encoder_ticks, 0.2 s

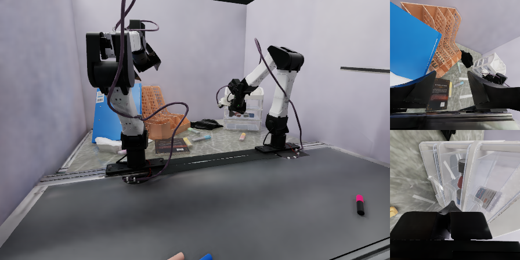R joints 10 83 44 -8 24 -62, 362 -334 117, 70 -29 -65, 57 -32 76, 0. L joints -15 49 64 -31 -5 -34, 282 226 346, 94 -17 -29, 0 -86 52, 87. Camera -677 316 307, 92 -31 -24, -32 -95 0
2163,2987,2545,1956,2323,1345,0,1872,2611,2771,1696,1993,1665,87

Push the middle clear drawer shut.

2160,2993,2545,1989,2355,1339,0,1872,2611,2771,1696,1993,1665,87
